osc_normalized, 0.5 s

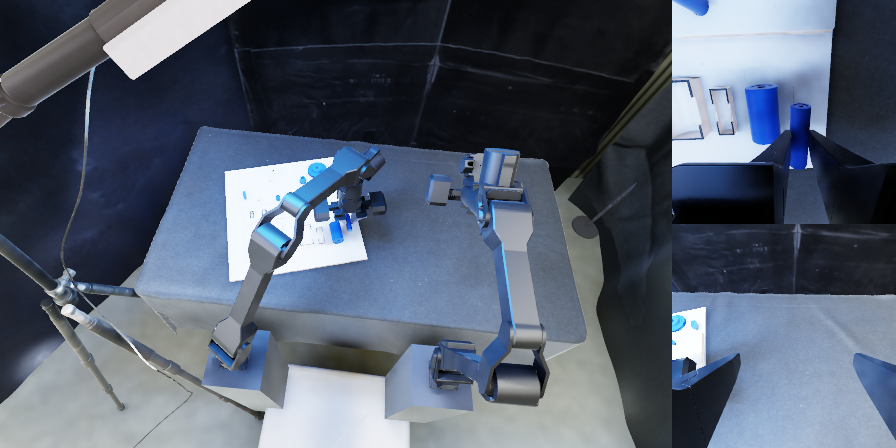R 357 -246 286, 77 2 -64, 1 -100 -2, 86. L 365 5 82, 0 0 -100, 23 -97 0, 11. Camera -168 7 952, 51 3 -86, 8 -100 2

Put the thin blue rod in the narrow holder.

[0.000, 0.000, 0.000, 0.000, 0.000, 0.000, -1.00, -0.106, 0.411, -0.189, 0.008, 0.018, 0.051, 1.00]
